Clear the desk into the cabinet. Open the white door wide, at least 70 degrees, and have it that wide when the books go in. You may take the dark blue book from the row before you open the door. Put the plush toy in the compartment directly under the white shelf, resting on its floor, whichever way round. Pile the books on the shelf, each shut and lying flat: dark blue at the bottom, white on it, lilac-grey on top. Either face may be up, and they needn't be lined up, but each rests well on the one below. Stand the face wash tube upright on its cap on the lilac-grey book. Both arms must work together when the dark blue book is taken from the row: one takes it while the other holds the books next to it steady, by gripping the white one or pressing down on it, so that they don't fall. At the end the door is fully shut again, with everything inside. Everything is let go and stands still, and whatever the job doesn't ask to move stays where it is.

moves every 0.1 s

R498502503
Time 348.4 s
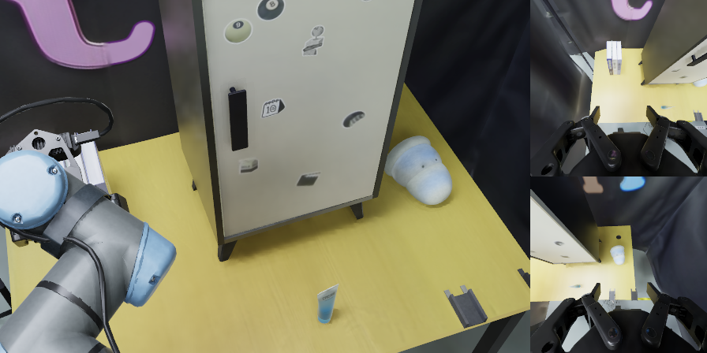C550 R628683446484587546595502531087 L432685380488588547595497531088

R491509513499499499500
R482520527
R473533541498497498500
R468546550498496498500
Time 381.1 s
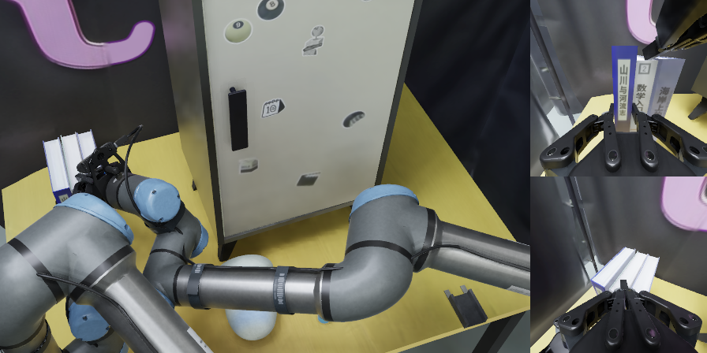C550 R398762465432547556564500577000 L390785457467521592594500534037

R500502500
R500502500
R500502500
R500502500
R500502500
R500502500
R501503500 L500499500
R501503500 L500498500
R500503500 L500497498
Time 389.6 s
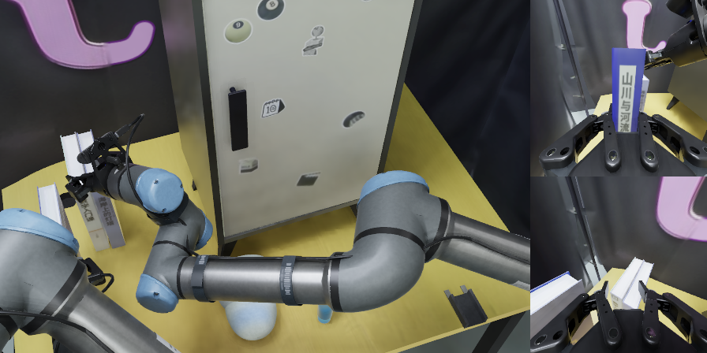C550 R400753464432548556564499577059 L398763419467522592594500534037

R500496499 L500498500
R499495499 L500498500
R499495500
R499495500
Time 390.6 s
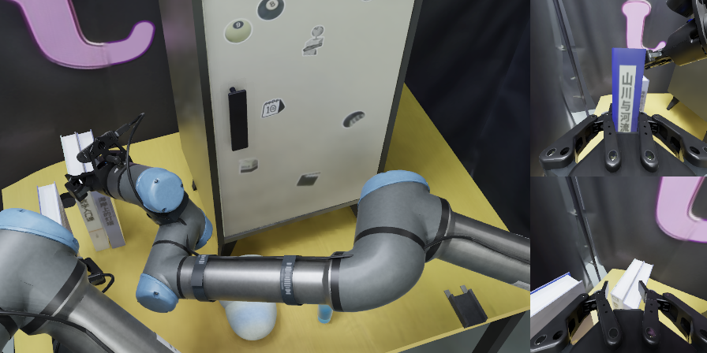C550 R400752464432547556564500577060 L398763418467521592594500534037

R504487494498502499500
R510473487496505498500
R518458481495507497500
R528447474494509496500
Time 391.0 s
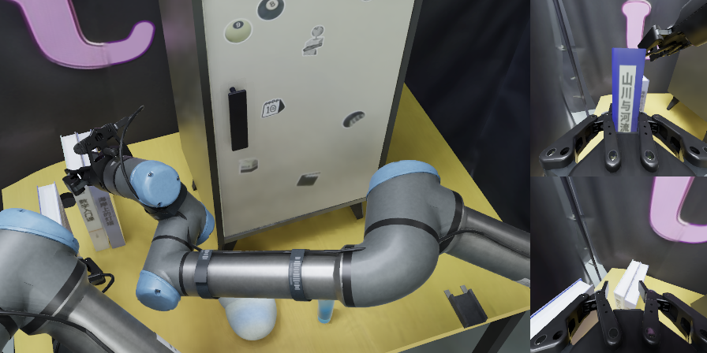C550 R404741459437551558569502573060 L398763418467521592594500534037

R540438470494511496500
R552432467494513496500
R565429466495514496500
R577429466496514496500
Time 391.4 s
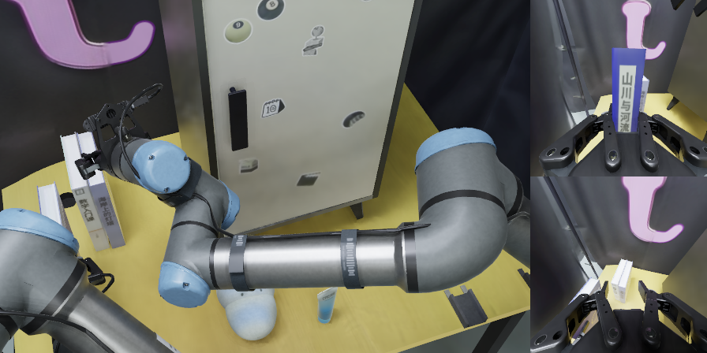C550 R424716446449558563579503561060 L398763418467521592594500534037

R588433467497514497500
R595438471498514497500
R599446475500513498500
R598454480502512498500
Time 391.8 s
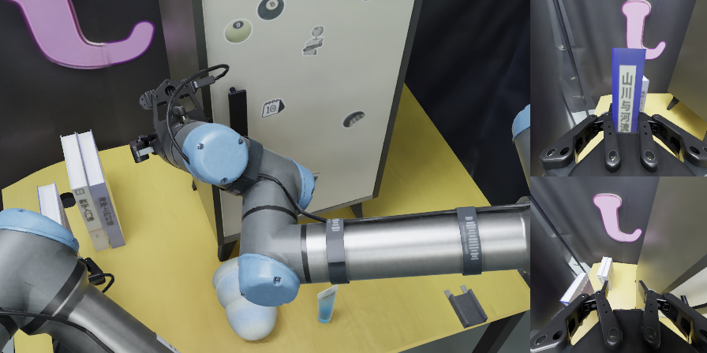C550 R458694435462561570589502546060 L398763418467521592594500534037

R593464484503511499500
R584472489503509500500
R570481493502507500500
R553488496502505500500
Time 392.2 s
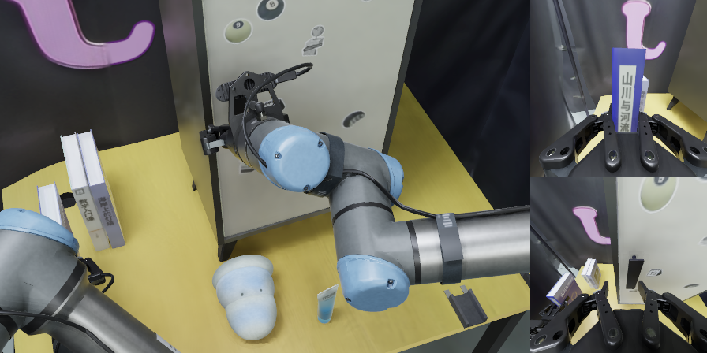C550 R486684430470558576593501536060 L398763418467521592594500534037

R532494498501503500500
R515498499
R504501500
hold
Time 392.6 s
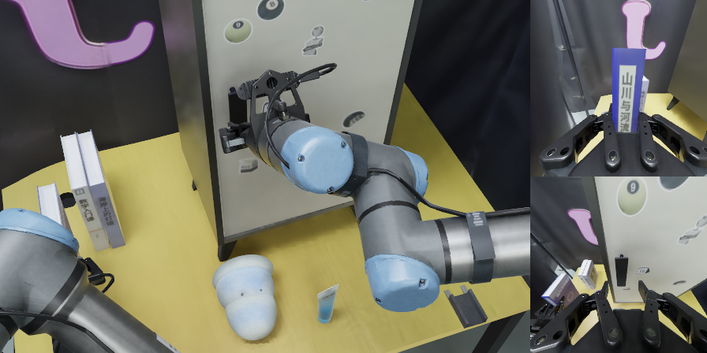C550 R492683430472557577594501534060 L398763418467521592594500534037

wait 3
R498503505
R495505510
R493507514
R493505511
R494505512
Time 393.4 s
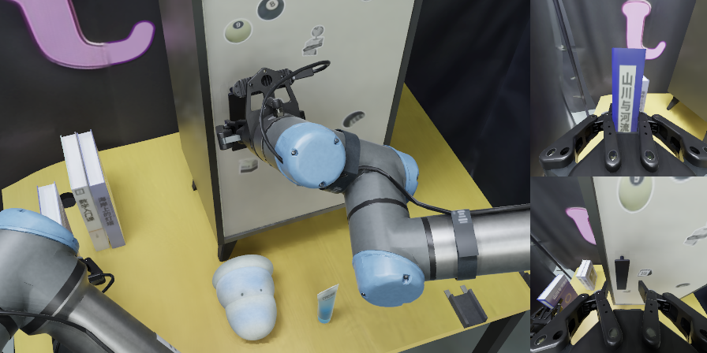C550 R490685434472558577594500534060 L398763418467521592594500534037

R493505512
R493505515
R494504512
R494503513
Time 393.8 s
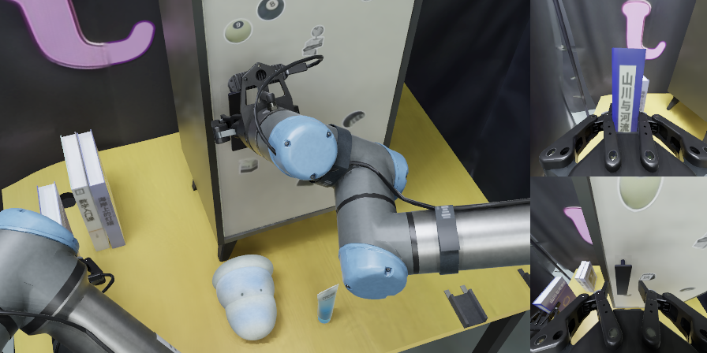C550 R489686438472558577594500534060 L398763418467521592594500534037

R494503513
R493503515
R494503513
R495502510
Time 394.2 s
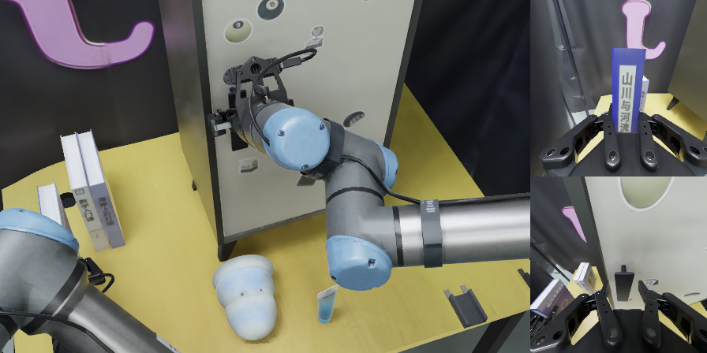C550 R487688443472558577594500534060 L398763418467521592594500534037

R496501507
R497500505500500500460
R498500504500500500460
R499500502500500500460 L506498499501499499490
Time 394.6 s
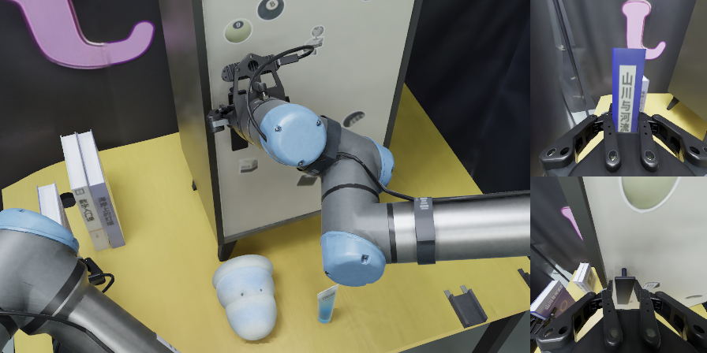C550 R486688445472558577594500534038 L398763418467521592594500534037

R499500501500500500460 L511497499501498497490
R499500500500500500467 L512497499501498497490
R499500500500500500467 L512497499500498497490
R499500500500500500467 L513496499501498497490
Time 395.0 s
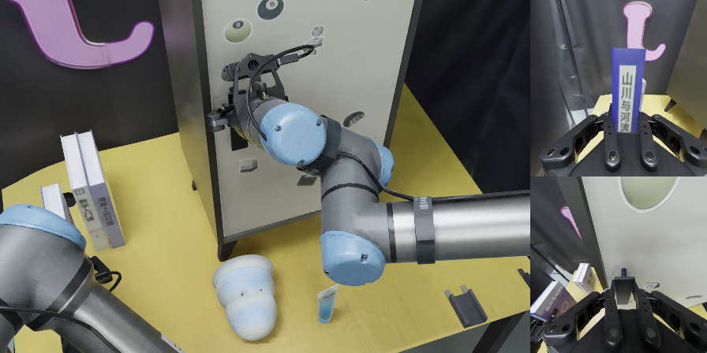C550 R486688445472558577594500534033 L403761418465521591593497536037

L513497499501498497490
L512497499501498497490
L514497498500498497490
L513497499500498497490
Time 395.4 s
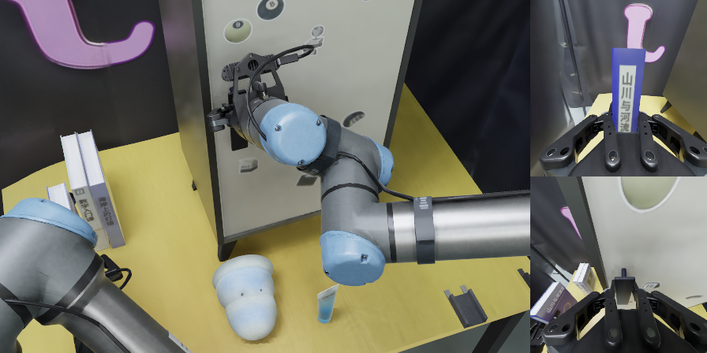C550 R486688445472558577594500534033 L407760417464522591592493538037

R501500497500498500490 L512496499501498498490
R502500494 L513496499501498497490
R503501493500497500490 L513497499501498497490
R504500492500497500490 L512497499500498497490
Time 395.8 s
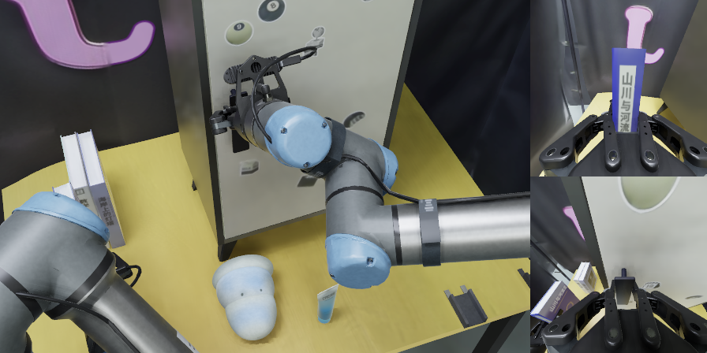C550 R487688443470557576593500537033 L412759417462522590591489541037

R505500489500495500490 L512497499501498497490
R506500487500494500490 L516496498501498497490
R506500488500495500490 L515496498501498497490
R506500488500495500490 L515496498500498497490
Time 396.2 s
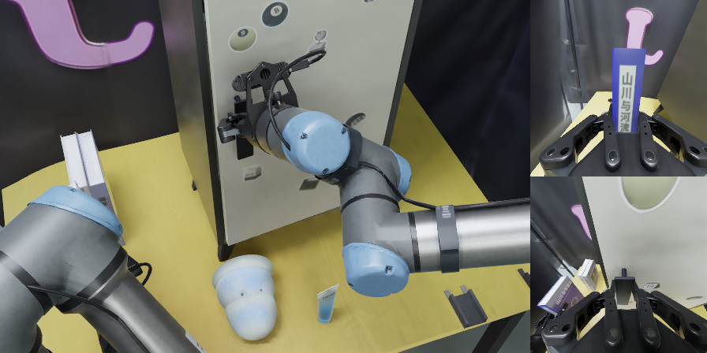C550 R489688439465557574591500542033 L417757416461523589589486543037

R507500488500495500490 L515496499500498496490
R507500487500495500490 L516496499501497496490
R507500487500495500490 L516496499501497496490
R507500488500495500490 L516496498501497497490
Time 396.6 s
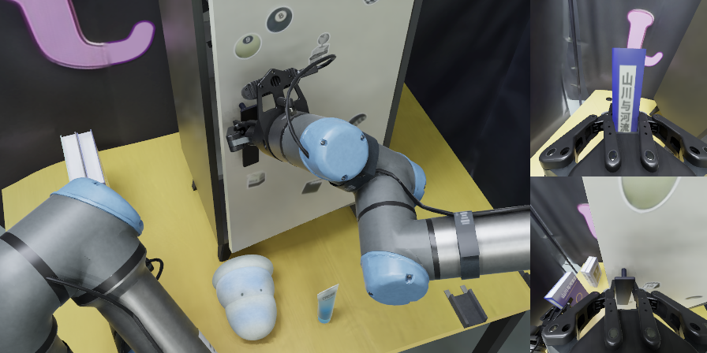C550 R491688435461557572588500548033 L422756416459524588587481546037

R508500487500494500490 L516496498501498497490
R506500490500495500490 L513497499501498497490
R507500490500496500490 L513496499501498497490
R507500490500496500490 L514496499500498497490
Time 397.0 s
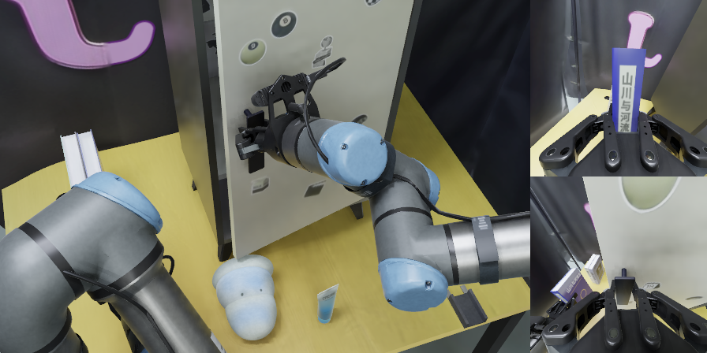C550 R494688431457557570585500553033 L427754415458524587585478548037

R509500488500495500490 L516496498500498496490
R509500488500494500490 L516496498501498496490
R509500488500494500490 L516496498501497496490
R509500489500495500490 L516496499501497497490
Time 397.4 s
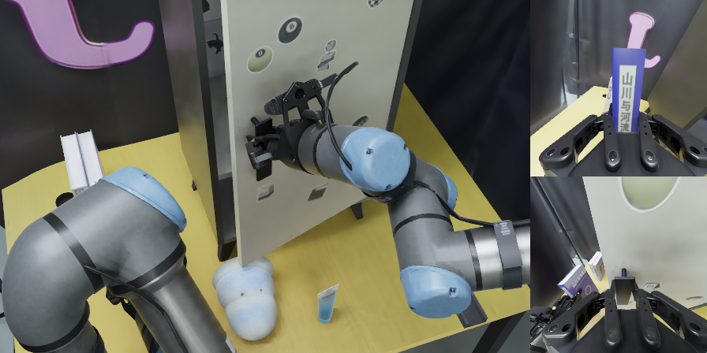C550 R497688427452557567581500558033 L433753415456526586583474550037

R509500489500495500490 L516496499500497497490
R509500489500495500490 L516497498501498496490
R506500492500496500490 L511498498500499497490
R506500493500496500490 L510498499501499497490
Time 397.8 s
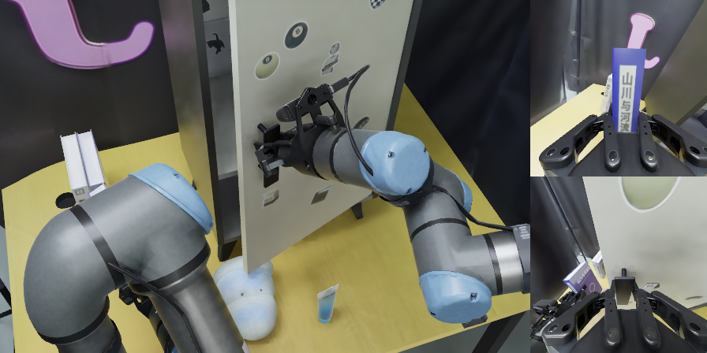C550 R499688424449557564578500563033 L438751414455527585580470552037

R507500492500496500490 L511497499500498498490
R510500489500495500490 L516496499501497497490
R510500490500495500490 L516496498500497497490
R510500490500495500490 L516496498501498496490
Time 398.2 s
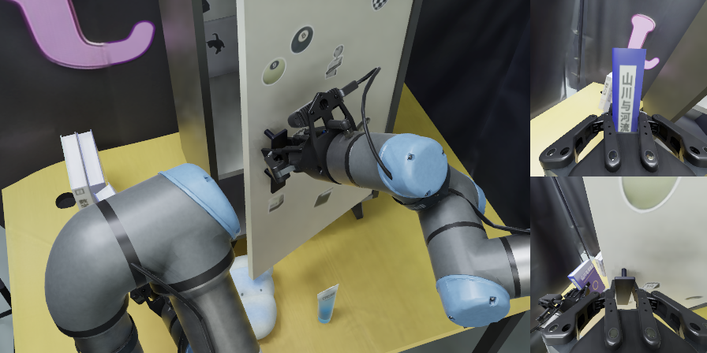C550 R502688420445557561574500567033 L443750414454528584578467554037

R510500490500494500490 L516496498501498496490
R510500490500495500490 L516496498501497496490
R510500489500494500490 L516496499501497496490
R507500493500497500490 L510497499
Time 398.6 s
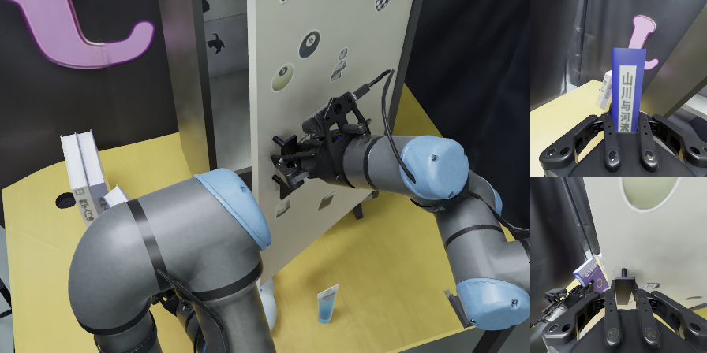C550 R506688417442557558570499572033 L449748413452529583574463556037

R507500493499496500490 L510498500501499498490
R508500493499496500490 L511497499500498497490
R511500490500494500490 L516496499501498496490
R511500491500495500490 L515495499501498496490
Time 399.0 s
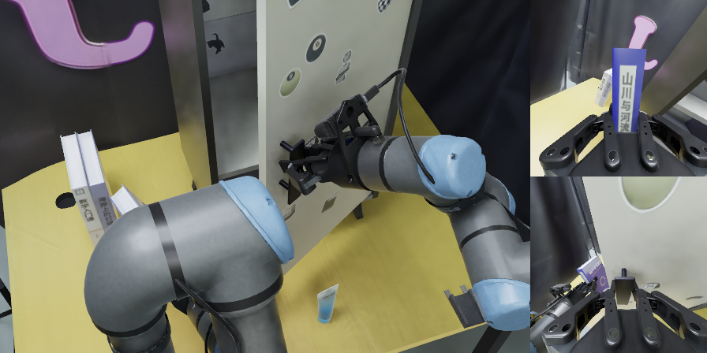C550 R509688414439558554566500575033 L453747412452530582571459557037

R511500491500495500490 L516497499502498496490
R511500491500495500490 L516496499502498496490
R512500491500494500490 L516496499502498496490
R512500491500494500490 L515496500501498496490
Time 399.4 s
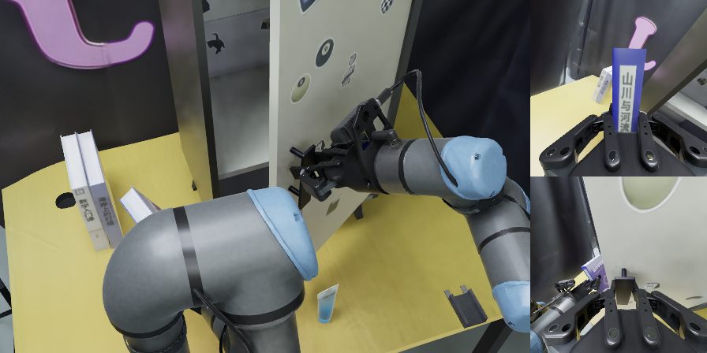C550 R513688411435558550561500579033 L459746412451531582568455558037

R508500494500496500490 L510497500501498497490
R508500494500497500490 L510498500501499497490
R509500494500496500490 L512498499502499496490
R513500492500494500490 L516497500502499495490
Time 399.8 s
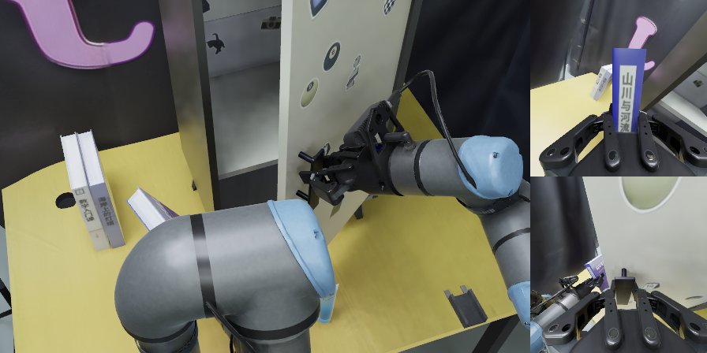C550 R517688409433558547557500582033 L463745412452532582565450558037

R513500492500494500490 L516496500503498495490
R513500492500494500490 L515496500503498495490
R513500492500495500490 L516497500503498495490
R513500492500494500490 L516497500503499495490
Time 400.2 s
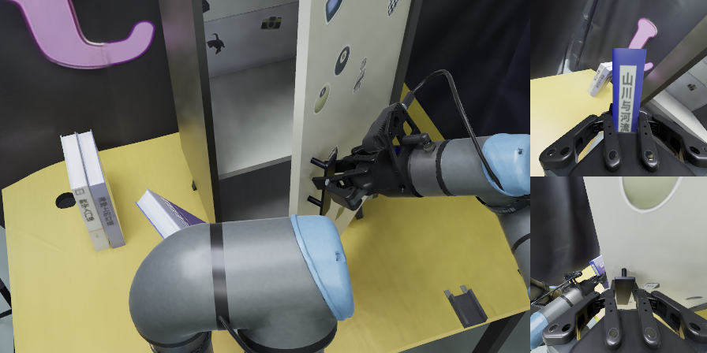C550 R521688406430558542551499586033 L469743411452532582560444557037

R511500493500495501490 L514497500502499496490
R512500493500495500490 L513497500503499495490
R513500493499495500490 L513497501503499495490
R515500493499494500490 L514498501504499494490
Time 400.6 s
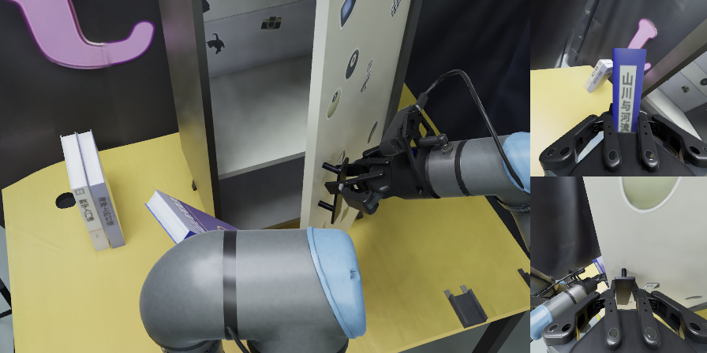C550 R526688404427558538546500589033 L474742411453532582556439556037

R515500493499493500490 L514498501503499495490
R515500493500493500490 L514497500503499494490
R516500493500494500490 L514497501504499494490
R515500494500494500490 L513497500504499494490
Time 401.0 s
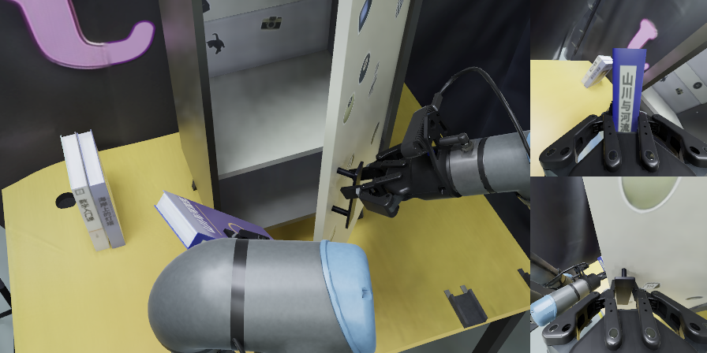C550 R531688401425558532539500592033 L480741411455532583550432554037

R515500494500494500490 L513498501504499495490
R515500495500493500490 L512499501503500495490
R516500495500494500490 L512498502504500495490
R516500495500494500490 L511500501504500495490
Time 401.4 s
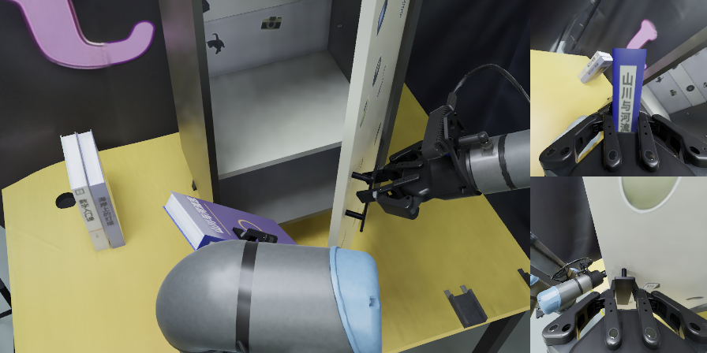C550 R537688400422558526532500595033 L484740412456531585546427550037

R516500495500494500490 L512499501504500495490
R517500495500493500490 L512499501504500495490
R516500496500494500490 L512498501504500495490
R516500496500494500490 L511499502504499495490
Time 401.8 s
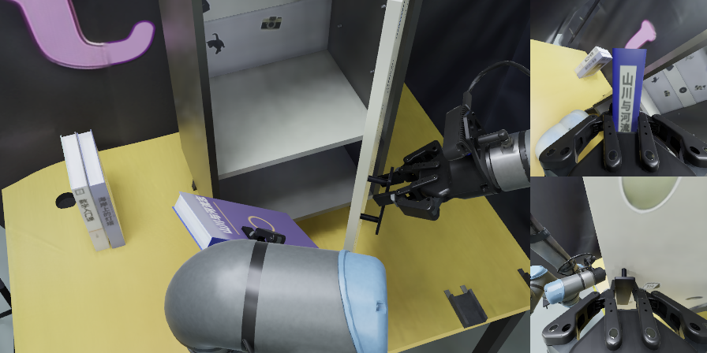C550 R543688398421558520524500597033 L488739412458529586541421546037

R515500497500494500490 L510499502504500495490
R516500497500493500490 L511499502504500495490
R516500497500494500490 L511499501504500495490
R517500497500494500490 L512499502504500494490
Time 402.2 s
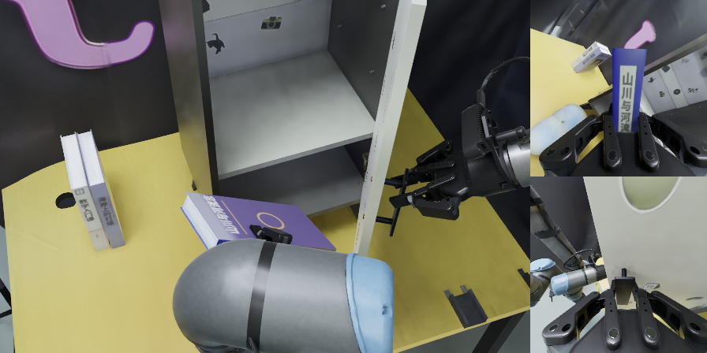C550 R548688397419557514517500599033 L492739412460528587535417542037

R517500498500494500490 L511499502504500494490
R516500498499493500490 L510499502504500495490
R516500498500494500490 L510499502504500495490
R516500499500494500490 L510499503504500495490
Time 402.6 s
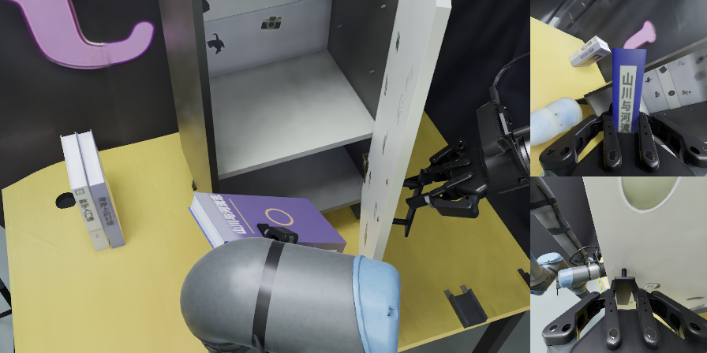C550 R554688397419558508510500600033 L496738413462526589529412538037

R517500499500494500490 L510499503504501495490
R517500499499493500490 L510499504504501495490
R517500500500494500490 L510499503504501495490
R517500500500494500490 L511498504504501495490
